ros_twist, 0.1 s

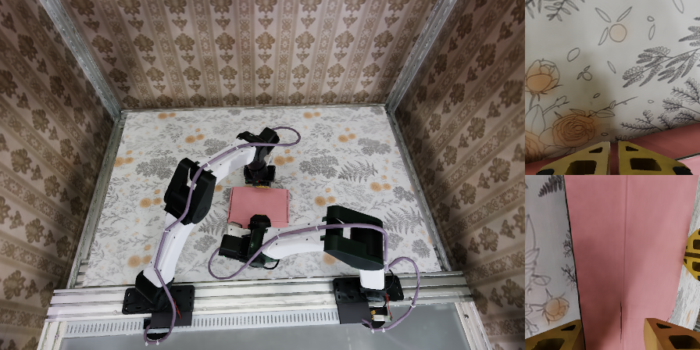R 206 5 48, 75 -9 -66, 65 -7 75, 29. L 358 -16 31, -3 -21 -98, -18 -96 21, 0. Camera -146 25 935, 52 -3 -86, -5 -100 1

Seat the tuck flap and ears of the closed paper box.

right_twist: {linear: {x: 0.000, y: 0.000, z: 0.000}, angular: {x: 0.00, y: 0.00, z: 0.00}}
right_gripper: {position: 0.030}
left_twist: {linear: {x: 0.000, y: 0.000, z: 0.000}, angular: {x: 0.00, y: 0.00, z: 0.00}}
left_gripper: {position: 0.000}
